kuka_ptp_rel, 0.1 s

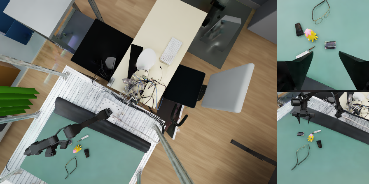R joints 171 118 100 -60 -24 -59, -3 -447 122, 38 -25 -89, -60 -80 -3, 72. Camera 42 332 969, -4 3 -100, 58 81 0

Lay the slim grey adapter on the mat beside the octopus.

PTP_REL {A1 -0.04, A2 0.23, A3 0.04, A4 0.15, A5 0.01, A6 -0.03}
GRIP(72.0)
